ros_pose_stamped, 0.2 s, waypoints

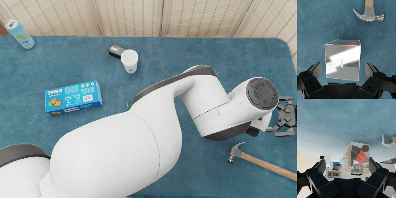R 510 -433 94, 12 86 -49, -99 9 -9, 85. L 480 -267 141, 15 -6 -99, -91 39 -16, 85. Camera 245 -27 865, 38 2 -93, 4 -100 0
right_pose: {position: {x: 0.5100, y: -0.4331, z: 0.0938}, orientation: {x: -0.600, y: 0.622, z: 0.312, w: 0.396}}
right_gripper: {position: 0.0849}
left_pose: {position: {x: 0.4805, y: -0.2666, z: 0.1412}, orientation: {x: -0.550, y: 0.831, z: -0.067, w: 0.048}}
left_gripper: {position: 0.0848}

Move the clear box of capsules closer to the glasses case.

right_pose: {position: {x: 0.5100, y: -0.4332, z: 0.0937}, orientation: {x: -0.600, y: 0.622, z: 0.311, w: 0.396}}
right_gripper: {position: 0.0850}
left_pose: {position: {x: 0.4844, y: -0.2671, z: 0.1187}, orientation: {x: -0.551, y: 0.830, z: -0.074, w: 0.047}}
left_gripper: {position: 0.0850}
